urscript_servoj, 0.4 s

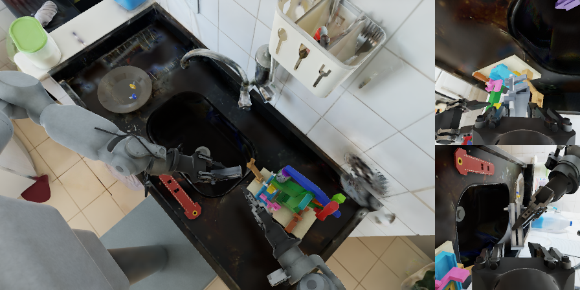R joints 15 18 -84 94 -49 36 34, 440 -118 323, 20 94 -29, -4 30 95, 44. L joints 22 -40 44 -121 108 -19 28, 442 -36 300, 58 -63 -52, 63 75 -21, 29. Camera 293 -157 1080, 23 25 -94, 73 -68 0
servoj([0.2691, 0.3217, -1.4610, 1.6367, -0.8536, 0.6297, 0.5852]) # right
rq_move(128) # right
servoj([0.3855, -0.6947, 0.7661, -2.1183, 1.8774, -0.3240, 0.4816]) # left
rq_move(174) # left

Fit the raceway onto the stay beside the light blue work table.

servoj([0.2968, 0.3259, -1.4928, 1.6364, -0.8491, 0.6265, 0.5894]) # right
rq_move(126) # right
servoj([0.3714, -0.7120, 0.7765, -2.1043, 1.9000, -0.3333, 0.4499]) # left
rq_move(255) # left
